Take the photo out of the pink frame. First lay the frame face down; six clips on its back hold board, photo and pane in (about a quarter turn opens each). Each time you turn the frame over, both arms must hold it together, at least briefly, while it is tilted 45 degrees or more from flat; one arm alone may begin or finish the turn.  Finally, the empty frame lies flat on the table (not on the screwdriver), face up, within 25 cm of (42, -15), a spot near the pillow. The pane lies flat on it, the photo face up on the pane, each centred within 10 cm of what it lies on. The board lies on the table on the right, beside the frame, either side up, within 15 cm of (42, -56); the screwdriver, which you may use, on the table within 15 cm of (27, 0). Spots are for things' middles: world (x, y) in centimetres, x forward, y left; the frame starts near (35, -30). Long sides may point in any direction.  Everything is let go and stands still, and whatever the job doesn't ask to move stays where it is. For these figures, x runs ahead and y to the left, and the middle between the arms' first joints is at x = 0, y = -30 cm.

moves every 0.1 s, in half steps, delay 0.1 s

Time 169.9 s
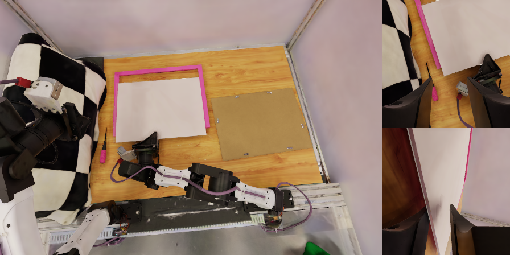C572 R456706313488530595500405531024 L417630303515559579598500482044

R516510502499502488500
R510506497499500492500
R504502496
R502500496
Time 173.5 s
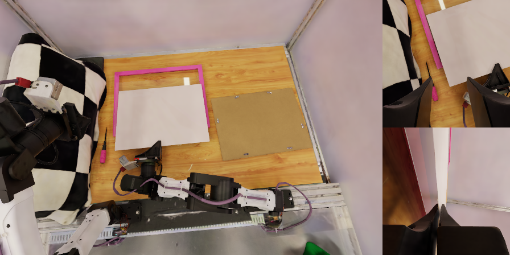C572 R460698303493515599498401515002 L417630303515559579598500482044

R493478489502494500500
R495480489500494500500
R495480489
R495482491
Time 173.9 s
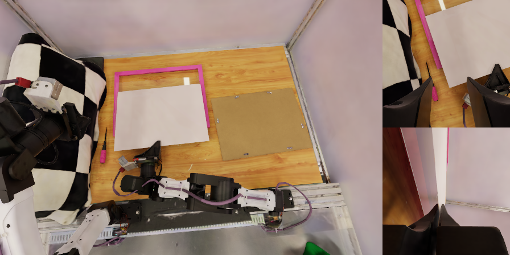C572 R460697302492514599497401514001 L417630303515559579598500482044

R494486495
R498494500
hold
R502502504
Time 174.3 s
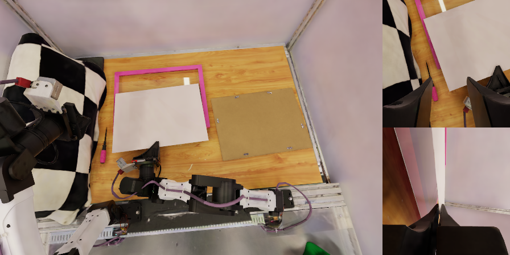C572 R459695301490515598497401514001 L417630303515559579598500482044

R502500504
R502500504
R502500504
R502500504
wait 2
R502458502
R504414500
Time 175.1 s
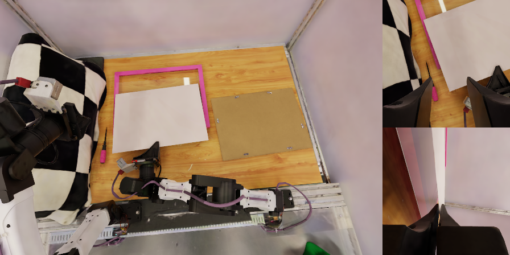C572 R459695301490515598496401515001 L417630303515559579598500482044

R518380502503500510500
R530362505504502519500
R553372510505502529500
R567390513507504533500
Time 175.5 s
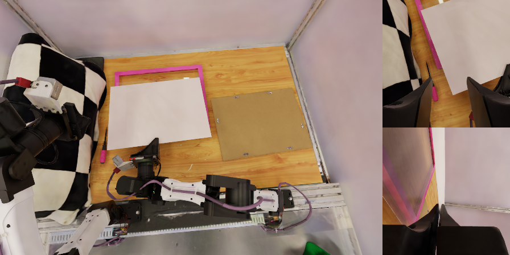C572 R462675301489513599506401514001 L417630303515559579598500482044

R577404516508504537500
R572402520508504541500
R571396517509504545500
R569390517509502549500
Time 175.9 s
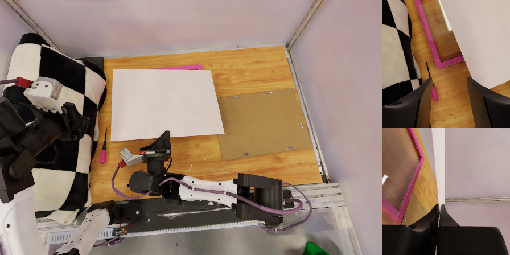C572 R476659303490508599523403510001 L417630303515559579598500482044

R569390517509502549500
R567394517509500547500
R539432514503500571500
R513470507496498592500
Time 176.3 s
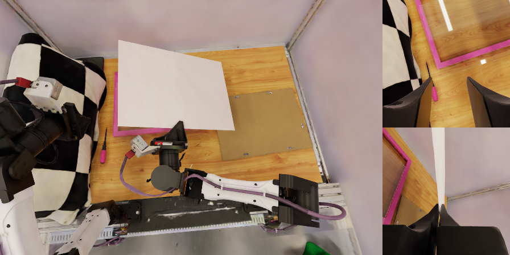C572 R489640306492501600549413505001 L417630303515559579598500482044

R489504505492496614500
R480522502489496626500
R480524502488496631500
R482520502488496637500
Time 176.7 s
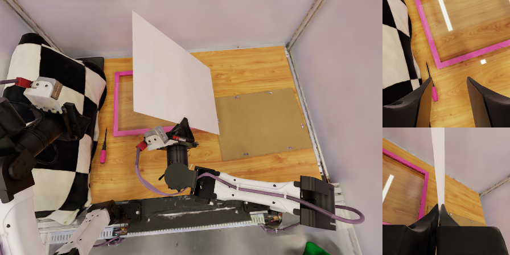C572 R490638306492500600587452507001 L417630303515559579598500482044

R480516502487496639500
R480516502487494639500
R478516502487494639500
R478518502485494639500
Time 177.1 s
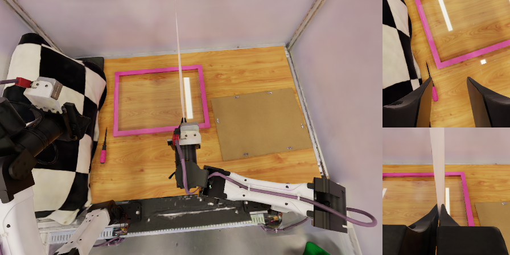C572 R491639306493500600598516507001 L417630303515559579598500482044

R476514501485494641500
R476512501487494643500
R466542498486494613500
R456568497485492585500
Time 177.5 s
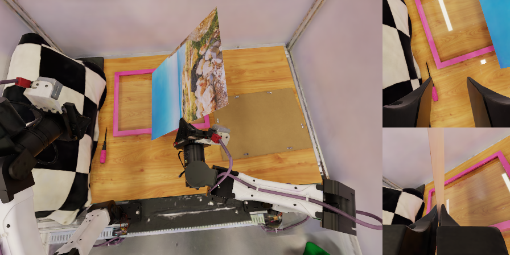C572 R490640306492501600569572505001 L417630303515559579598500482044

R446588494486490561500
R450580497488490539500
R450592497489490531500
R450590497487492531500
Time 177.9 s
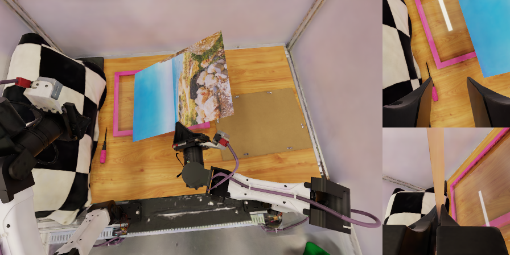C572 R486649305489504599549587502001 L417630303515559579598500482044

R448602495487490533500
R456590495489492525500
R456592493489490527500
R455588491489490531500
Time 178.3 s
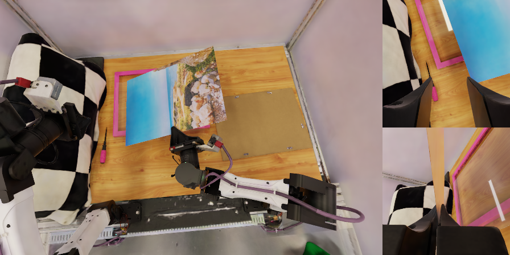C572 R482660305486508599538593498001 L417630303515559579598500482044

R449598491486490535500
R459586492489492525500
R459586490489492527500
R457586487489490531500
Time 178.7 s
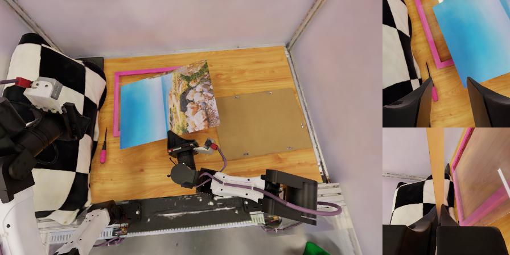C572 R477671305483511598526596493001 L417630303515559579598500482044

R451600485487490533500
R461586486490490523500
R465584484490490523500
R465580486491490527500
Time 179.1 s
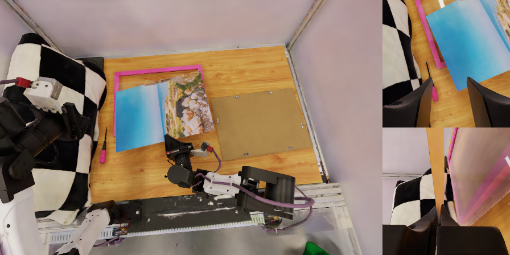C572 R473682305479514597515598489001 L417630303515559579598500482044

R469570487494492521500
R475574487495494514500
R481560488497494510500
R483550490491496507514
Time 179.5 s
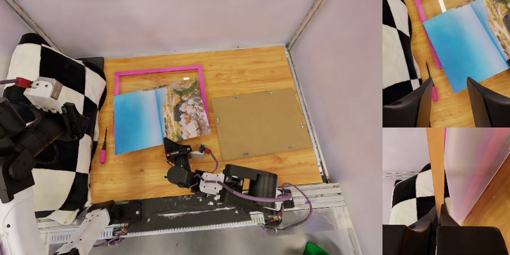C572 R471691304476516596507599486001 L417630303515559579598500482044

R485554492486496503510
R485554494483494492522
R482556496482494484512
R480552500486494482516
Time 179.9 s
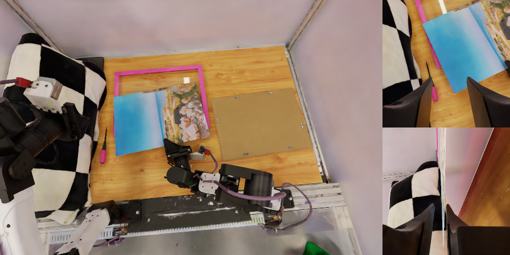C572 R471697303475522594508597479023 L417630303515559579598500482044

R482544500490494483507
R486540501493494485505
R488534501495496489500
R488534503499498492500
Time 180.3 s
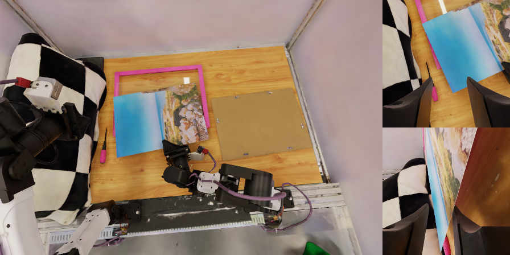C572 R470701303474528593514596475030 L417630303515559579598500482044

R487536505499498492500
R487540505501498492500
R487540505501498492500
R487534505501498492500
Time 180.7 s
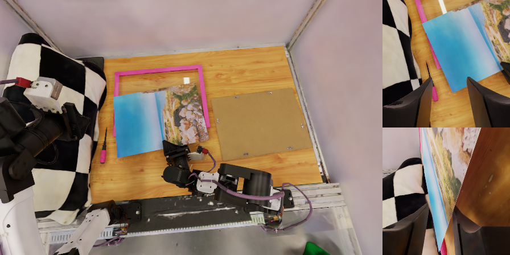C572 R470703303475529592516595475030 L417630303515559579598500482044

R485524505
R485518505
R485520505
R487520505
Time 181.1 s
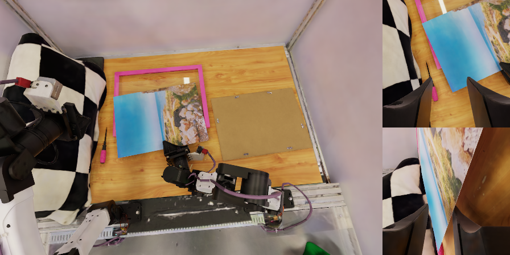C572 R469704303475529592517595475030 L417630303515559579598500482044

R490518503
R494512501
R496504502
hold
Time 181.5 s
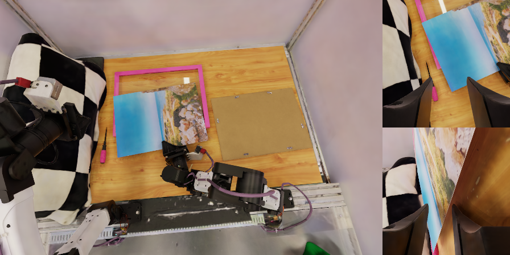C572 R468706303475529592519595475030 L417630303515559579598500482044

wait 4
R506502485
R509502471
R515502457
R522502448
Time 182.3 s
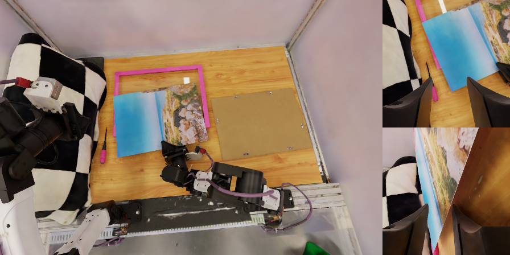C572 R467706302474529592518595476030 L417630303515559579598500482044

R539504450500496498500
R558502462500492498500
R571492471501484494500
R567484473501478488500
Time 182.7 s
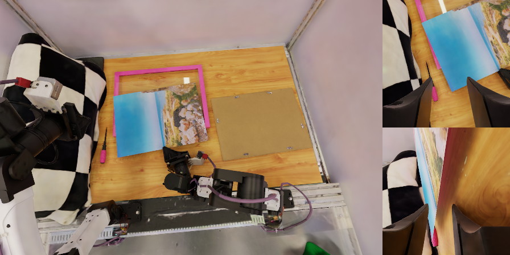C572 R472707296470528591518596476029 L417630303515559579598500482044

R564460481504472476500
R558436486507468469500
R561416494510466465500
R563416493510464459500
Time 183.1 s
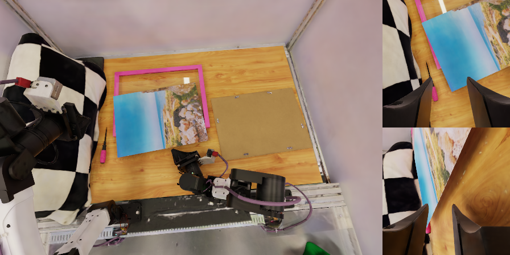C572 R481697295462529588529594482030 L417630303515559579598500482044

R582438488507464450505
R594462486506464444505
R612478486502466442505
R622490485500466442500
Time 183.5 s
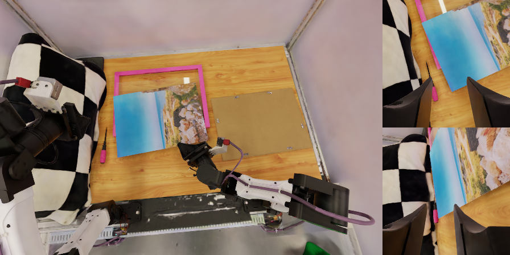C572 R491679297454528584542591493034 L417630303515559579598500482044

R618506482498468445500
R611520477495470447500
R593536474491472451500
R565550471488474457500
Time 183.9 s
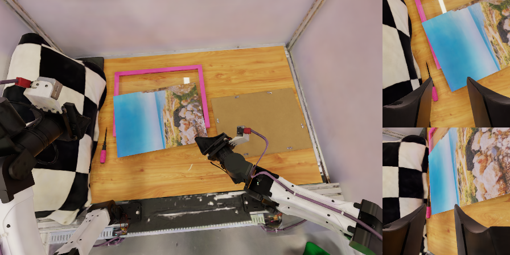C572 R508670299452531582555583500035 L417630303515559579598500482044

R553542473490478465505
R541528476491480473505
R538508480494482481500
R532494485497486488500
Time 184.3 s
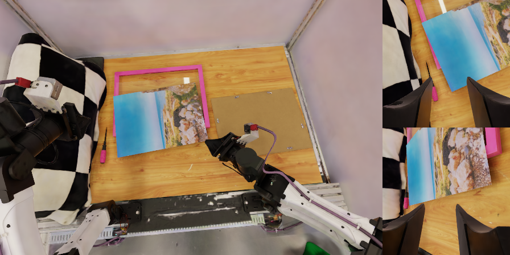C572 R516675297452542577567575501040 L417630303515559579598500482044

R524486486499486492500
R515488488499488492500
R515490490499488494500
R515488492498490496500
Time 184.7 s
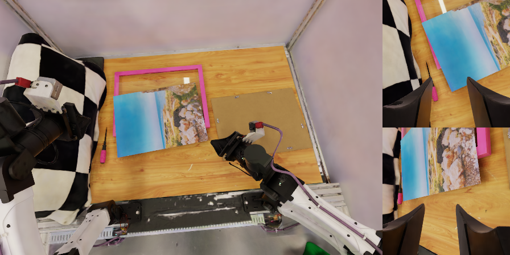C572 R520673297451544575570572503040 L417630303515559579598500482044

R515486492500492496500
R511484491500492498500
R505484490502492498500
R503488492502494500500
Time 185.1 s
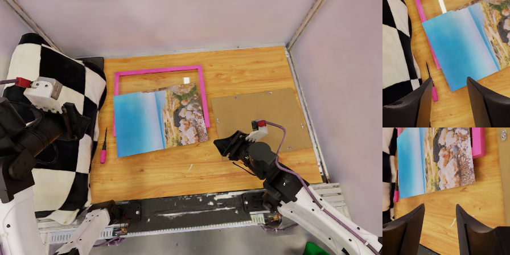C572 R522673297450546574571570504040 L417630303515559579598500482044

R499490494
R498490496
R498488496
R498488496
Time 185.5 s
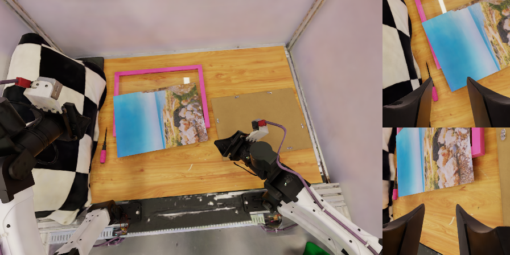C572 R523673296450546573572569505040 L417630303515559579598500482044

R498490498
R498490498
R498494500
hold
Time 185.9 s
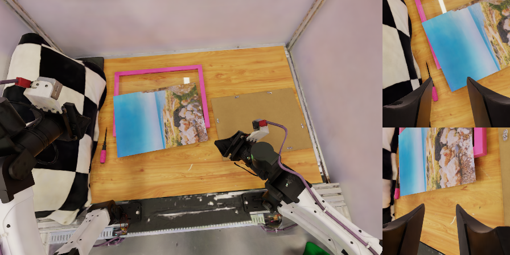C572 R522672296449545573571570506040 L417630303515559579598500482044

hold
hold
hold
hold
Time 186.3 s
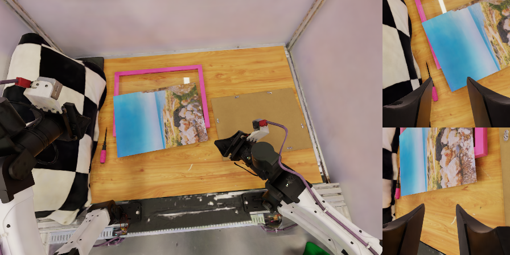C572 R522671296449545573571570506040 L417630303515559579598500482044

hold
hold
hold
hold
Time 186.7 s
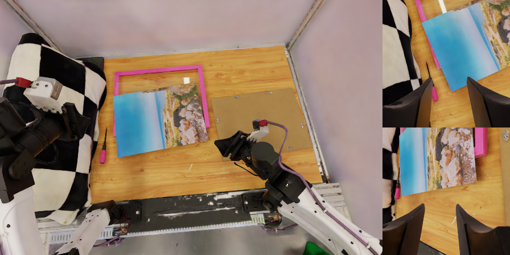C572 R522671296449545573571570506040 L417630303515559579598500482044

hold
hold
hold
hold
